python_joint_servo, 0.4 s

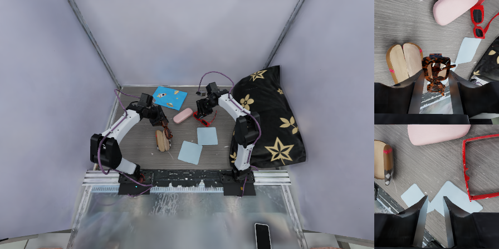R joints 20 110 93 -51 -27 -2, 362 -89 130, 15 55 -82, 49 -76 -42, 30. L joints -17 86 67 -42 17 -39, 306 142 149, 36 -41 -84, 22 -84 50, 45. Camera -179 -15 954, 50 1 -87, 0 -100 -1
right.servo_j([0.348, 1.923, 1.615, -0.887, -0.478, -0.028])
right.gripper.move(0.030)
left.servo_j([-0.293, 1.493, 1.165, -0.740, 0.291, -0.684])
left.gripper.move(0.045)

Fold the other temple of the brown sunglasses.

right.servo_j([0.374, 2.106, 1.818, -1.157, -0.164, -0.475])
right.gripper.move(0.038)
left.servo_j([-0.467, 1.875, 1.574, -1.244, 0.003, -0.696])
left.gripper.move(0.030)
